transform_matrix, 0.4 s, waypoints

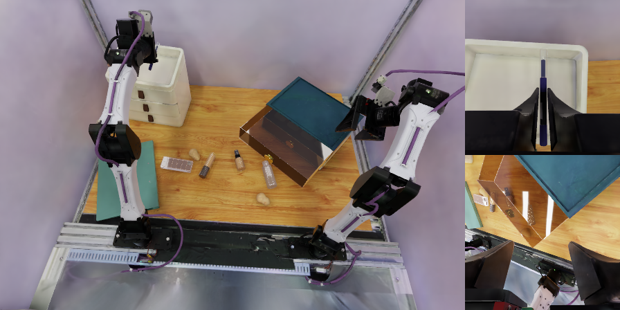R 313 -359 302, 45 45 -77, 6 -88 -48, 85. L 603 328 327, 91 -4 -42, -5 -100 -1, 10. Camera -182 6 949, 51 1 -86, 5 -100 3
right matrix: 0.892 0.057 0.448 0.313 -0.169 -0.877 0.450 -0.359 0.419 -0.477 -0.773 0.302; gripper: 0.085
left matrix: 0.421 -0.049 0.906 0.603 -0.030 -0.999 -0.040 0.328 0.907 -0.011 -0.422 0.327; gripper: 0.010

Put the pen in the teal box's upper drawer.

right matrix: 0.892 0.057 0.448 0.313 -0.170 -0.877 0.450 -0.359 0.418 -0.477 -0.773 0.301
left matrix: 0.383 -0.496 0.780 0.547 -0.283 -0.866 -0.412 0.192 0.879 -0.063 -0.472 0.331; gripper: 0.000
